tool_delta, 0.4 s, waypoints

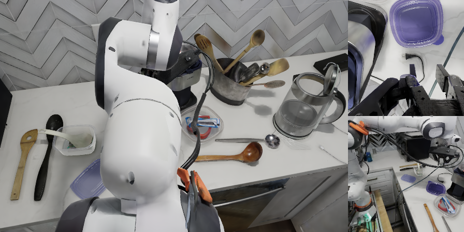R -76 598 611, -16 97 18, -68 3 -73, 34. Camera 865, 0 78 62, 100 0 0

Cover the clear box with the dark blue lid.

R523541546496503485500
